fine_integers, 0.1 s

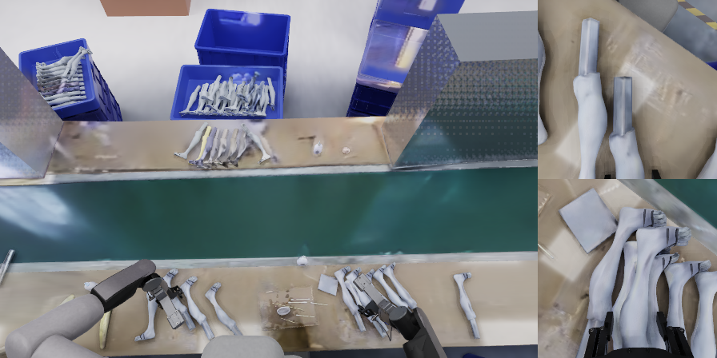R 258 -397 58, 34 11 -93, 56 -82 11, 51. L 287 312 22, -11 -9 -99, -59 81 0, 49. Camera 78 -29 1309, 49 -2 -87, -3 -100 1
25821,-39704,5812,29405,9405,5733,5107,28707,31243,2242,9345,-28581,728,4925

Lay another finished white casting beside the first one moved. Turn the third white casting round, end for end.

25736,-39715,5777,29420,9394,5710,4694,28774,31275,2224,9342,-28603,726,4607
